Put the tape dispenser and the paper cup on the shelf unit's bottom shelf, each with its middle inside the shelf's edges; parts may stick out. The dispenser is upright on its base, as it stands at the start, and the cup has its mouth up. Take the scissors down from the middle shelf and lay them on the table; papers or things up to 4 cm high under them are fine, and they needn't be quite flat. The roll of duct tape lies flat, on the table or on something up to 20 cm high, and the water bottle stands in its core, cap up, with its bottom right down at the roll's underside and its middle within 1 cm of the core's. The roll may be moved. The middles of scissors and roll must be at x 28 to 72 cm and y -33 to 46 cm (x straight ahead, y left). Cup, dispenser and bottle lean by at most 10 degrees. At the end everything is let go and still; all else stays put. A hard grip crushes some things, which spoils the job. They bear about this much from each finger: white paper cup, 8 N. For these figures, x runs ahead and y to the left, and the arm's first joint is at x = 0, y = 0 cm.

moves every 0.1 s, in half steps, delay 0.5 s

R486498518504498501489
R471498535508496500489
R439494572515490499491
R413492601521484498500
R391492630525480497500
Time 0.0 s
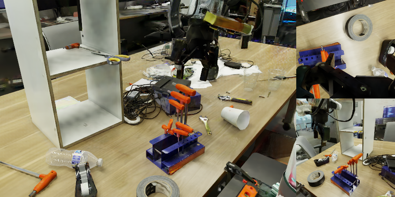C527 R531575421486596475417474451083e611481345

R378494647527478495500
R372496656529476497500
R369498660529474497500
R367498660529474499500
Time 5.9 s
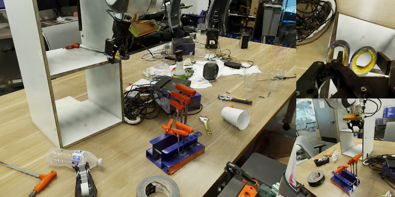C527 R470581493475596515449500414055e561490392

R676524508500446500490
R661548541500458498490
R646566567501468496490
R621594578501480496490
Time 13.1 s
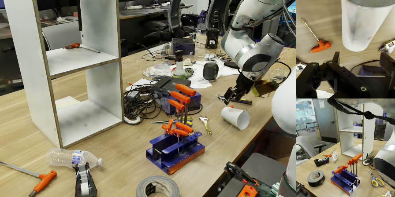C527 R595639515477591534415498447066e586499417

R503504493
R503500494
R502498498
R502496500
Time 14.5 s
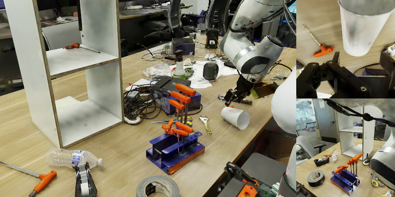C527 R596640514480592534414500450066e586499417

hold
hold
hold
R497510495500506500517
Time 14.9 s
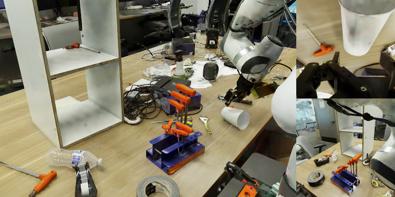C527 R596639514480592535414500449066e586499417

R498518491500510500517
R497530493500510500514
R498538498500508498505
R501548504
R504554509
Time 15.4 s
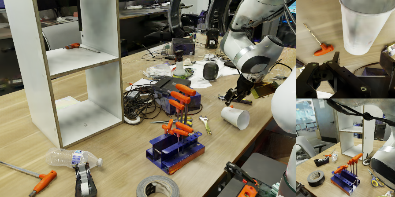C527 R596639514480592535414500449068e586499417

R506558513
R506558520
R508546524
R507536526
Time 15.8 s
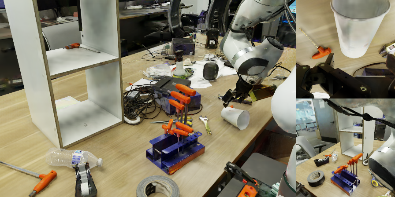C527 R594641512479591536412498453083e586500417

R508524524
R508518524
R506516522
R506516520
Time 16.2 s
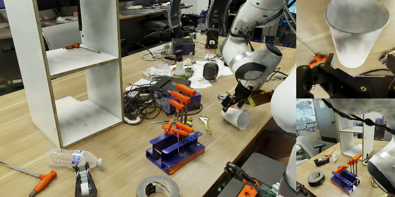C527 R594647511479591535412498453083e587502419

R505518517
R504516511
R503510507
R502502502
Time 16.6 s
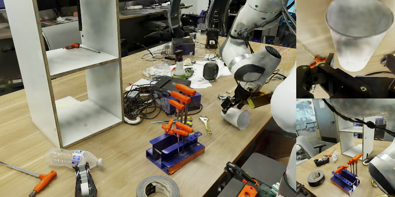C527 R594648512480591536412499453083e587504421

R502496500
R500494500
R498494498
R498494498
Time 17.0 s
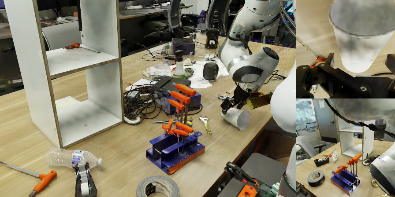C527 R595650514481591536411500454083e587506423

R499494496
R499494496
R499494496
R499494496
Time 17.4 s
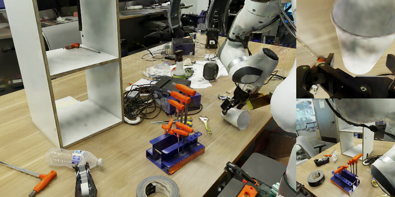C527 R595651514482591536411500454083e587507423

R499494496
R499496496
R499496496
R499498494
R499500494
R499500494
R499500496
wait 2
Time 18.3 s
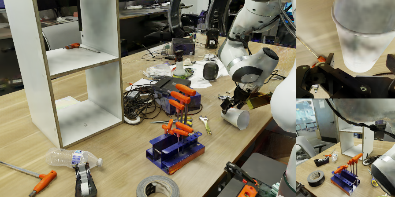C527 R595650515482591536411500454083e587506423

hold
R498500500500500500484
R498502500500500500484
R498502500500500500487
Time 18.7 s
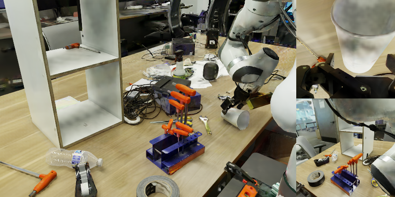C527 R595650514482591536411500454083e587506423

hold
hold
hold
hold
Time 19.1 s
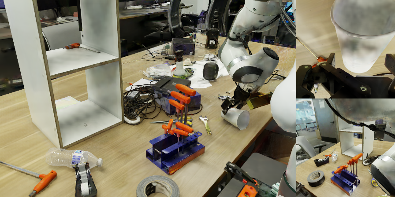C527 R595650514482591536411500454070e587506423

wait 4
R503510496
R503510496
R503512494
R505514497
R506512499
R506512499
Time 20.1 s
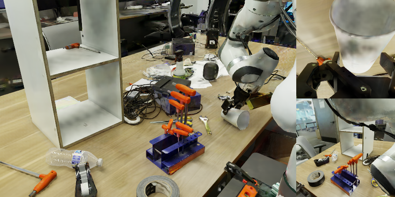C527 R595650514481591536411500454067e587506423

R506512501
R508512502
R508512502
R508512502
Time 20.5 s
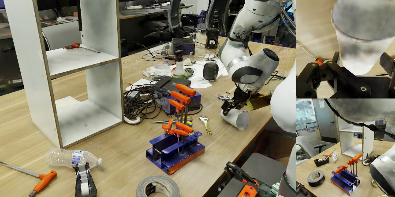C527 R595651513481591536411500454067e587506423

R507512503
R506512503
R503510505
R505510505
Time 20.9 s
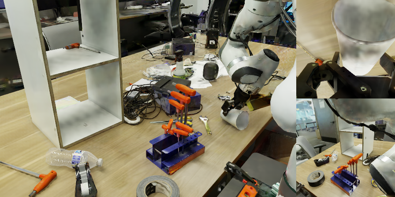C527 R595651512481591536411500454067e587506423

R505510505
R505510505
R505510505
R505508505
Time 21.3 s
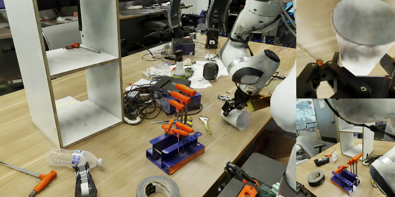C527 R595652512481591536411500454067e587506423

R505506505
R505506505
R500500500
hold
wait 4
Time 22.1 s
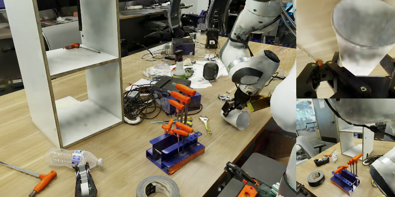C527 R595652512481591536411500454067e587506423

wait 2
R498480500
R496460499
R479430504497504504500
R460402507495508507500
R429384507492516511500
R400378499489520514500
R379386493484524517500
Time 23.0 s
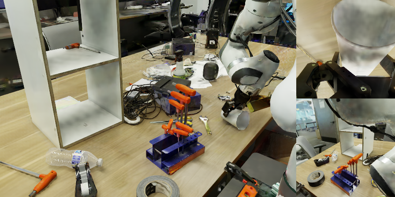C527 R595652512482591536411500454067e587506423

R370396487482528519500
R363406484480534521500
R361414483477536522500
R352418484475540524500
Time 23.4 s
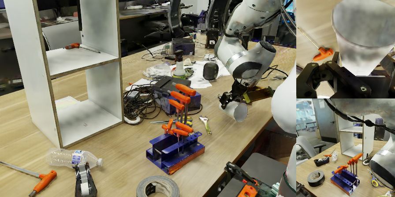C527 R592643517483592537409500458067e584503420

R347420489475544524500
R338424493475548526500
R332428496475552526500
R329436489472554527500
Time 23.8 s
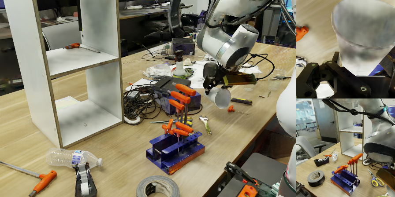C527 R572629521481592534405491471067e576497412

R327444487472558527500
R330458473470562529500
R332472465468566528500
R340494443462572527500
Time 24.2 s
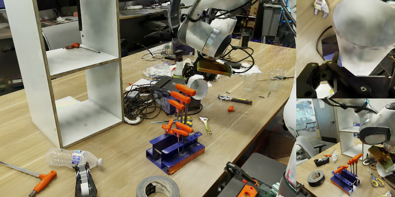C527 R548618522476592531403477493067e569495406

R348512424460576529500
R366534403457578530500
R381546389455578532500
R400560383454578536500
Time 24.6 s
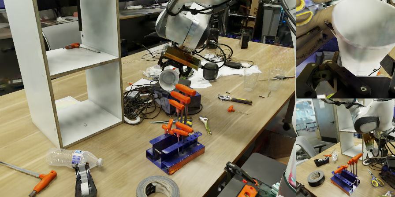C527 R517609520469591529412461527067e560495402

R412572377454576538500
R419574382458572539500
R421572393460566539500
R434554420467554532500
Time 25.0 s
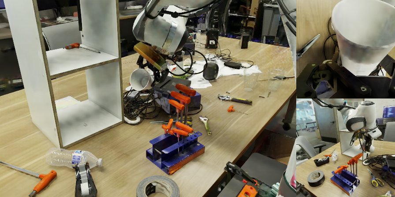C527 R496611510464590524432457559067e554497399

R447538445472540527500
R470516474482526517500
R483498495489516512500
R489488504492508509500
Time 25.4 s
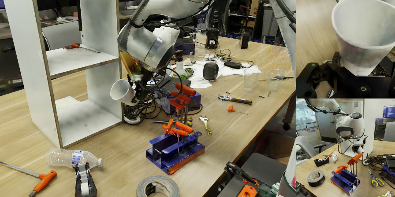C527 R478624491453586521472463588067e548500397

R489486502495504507500
R490488498495504505500
R489490496495502505500
R489490494495502505500
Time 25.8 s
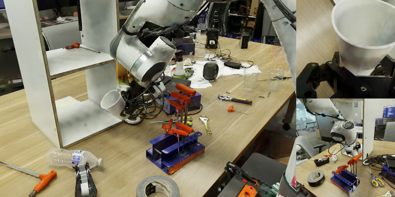C527 R473630484449584521488469594067e545502397

R493492495495502503500
R497494495
R499494496
R501496496
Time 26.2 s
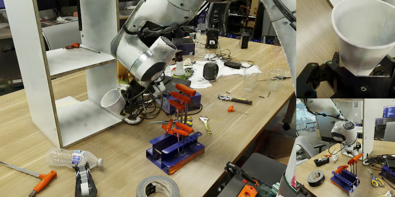C527 R473630485448583522491470595067e545502398

R503496496
R503496496
R503496496
R505498497
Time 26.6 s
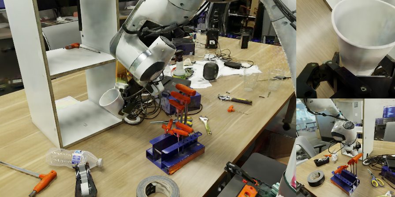C527 R471629485447582521493471596067e545502398

R505500497
R505500497
R505502497
R505502497
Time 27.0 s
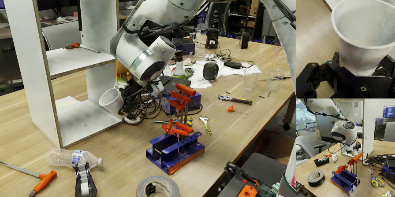C527 R471629485447582521493471596067e546502398

R505502497
R505500497
hold
hold
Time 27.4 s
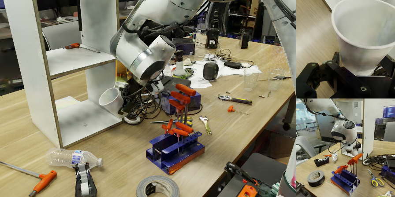C527 R471629485447582521493471595067e546502398

hold
hold
hold
hold
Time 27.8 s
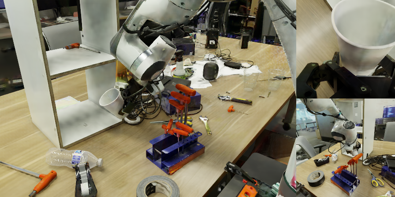C527 R472629485447583520492472596067e546502398

hold
R488508498497504506500
R475514493496510509500
R447528492490520518500
R420540491489528526500
R389554505488536532500
R370566520489540535500
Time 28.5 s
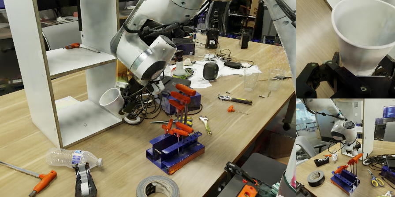C527 R472629484447583520492472596067e546502398

R354574541491544537500
R343578553491548537500
R339580563493546535500
R337578562495544534500
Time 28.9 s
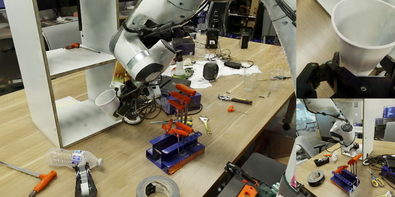C527 R464630480440577521508480598067e543505398

R356574558499536528500
R378570552500530520500
R408564541502522513500
R432560536503518507500
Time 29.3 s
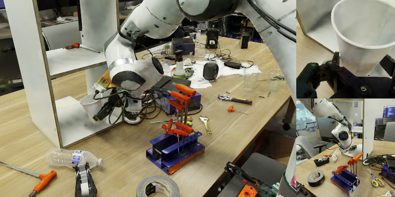C527 R446635482431566528529490595067e537514402

R459556525502514500500
R475554515502510498500
R487546506501508496500
R492540500501506494500
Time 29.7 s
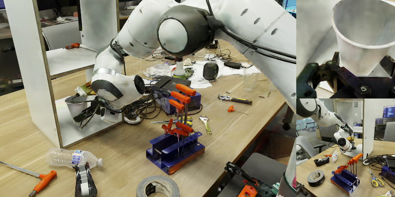C527 R426641490426554539547501588067e527532404

R494534497501506494500
R495530495499506494500
R495530493499504494500
R497532493499504494500
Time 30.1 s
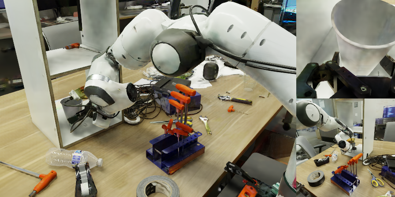C527 R421645493425552542550502587067e524541404

R495528493
R494520497
R496508501
R497498506
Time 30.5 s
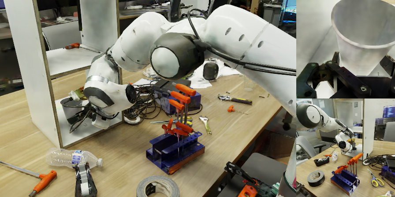C527 R421645493426552542550501586067e524543404

R501496504
R502496502
R502496500
R502496500
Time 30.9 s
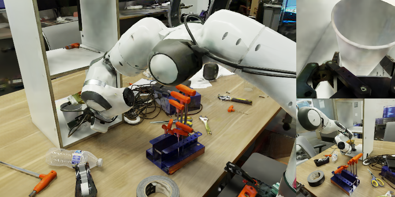C527 R420649492428554543552501586067e523546404

hold
hold
hold
hold
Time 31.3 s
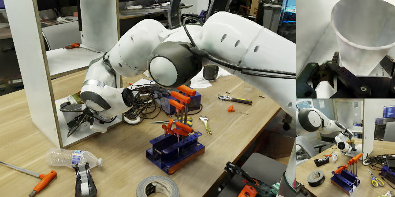C527 R420649493428554544552500585067e523547404

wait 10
R503502496
R503502496
R501502496
hold
hold
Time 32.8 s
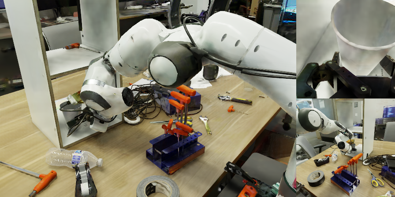C527 R420649493428554544552500585067e523547404

hold
R498498498500500500516
R498498498500500500516
R498500498500500500513
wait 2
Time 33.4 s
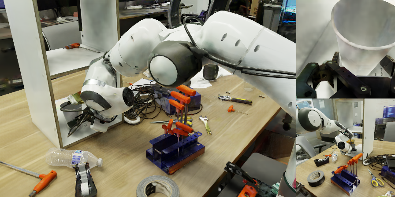C527 R421649493428554544552500585067e523546404

hold
hold
hold
R512492492
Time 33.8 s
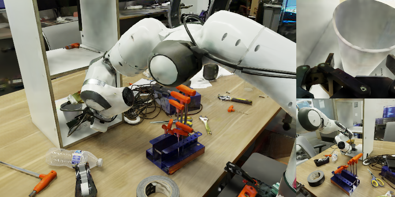C527 R420649493428554544552500586083e523546404

R523484486
R548464471
R570444456
R577442440501482494500
R575446427500464488500
R565458419499450482500
R553470417498446481500e549406497
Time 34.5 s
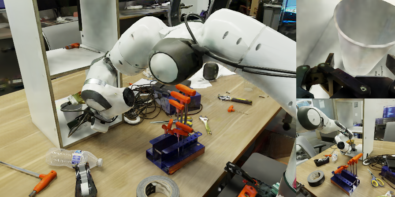C527 R422648491428554544552500585083e524541403

R547478417496444479500e544424496
R542486419496442477500
R539490416499438473500
R537490415501436472500
